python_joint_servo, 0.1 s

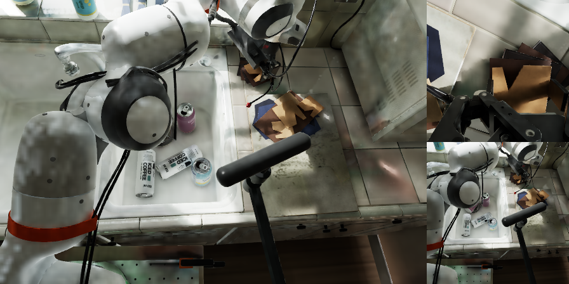R joints -8 54 -47 -63 39 104 11, 624 -440 28, 1 -1 -100, 88 47 0, 72. Camera 29 -212 740, 42 -11 -90, -1 -99 11
arm.servo_j([-0.146, 0.943, -0.829, -1.098, 0.688, 1.821, 0.185])
arm.gripper.move(0.072)

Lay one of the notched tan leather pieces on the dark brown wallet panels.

arm.servo_j([-0.177, 0.971, -0.813, -1.054, 0.688, 1.800, 0.190])
arm.gripper.move(0.062)
